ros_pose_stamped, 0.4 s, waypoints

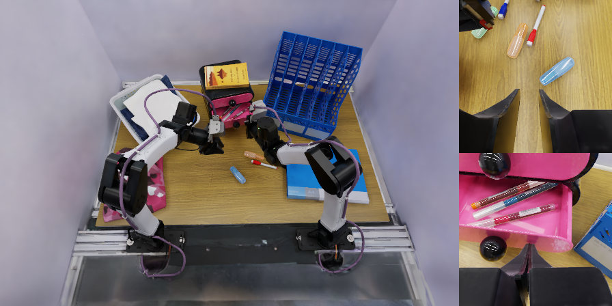R 453 -36 102, 90 37 -24, 38 -93 -1, 0. L 311 65 135, 1 -88 -47, -100 -1 0, 22. Camera -164 42 953, 48 -1 -87, -1 -100 0
right_pose: {position: {x: 0.4529, y: -0.0364, z: 0.1018}, orientation: {x: -0.772, y: -0.149, z: -0.606, w: 0.123}}
right_gripper: {position: 0.0000}
left_pose: {position: {x: 0.3106, y: 0.0645, z: 0.1349}, orientation: {x: 0.611, y: -0.603, z: 0.365, w: 0.360}}
left_gripper: {position: 0.0221}

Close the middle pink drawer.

right_pose: {position: {x: 0.5142, y: -0.0218, z: 0.0946}, orientation: {x: -0.779, y: -0.166, z: -0.592, w: 0.122}}
left_gripper: {position: 0.0227}
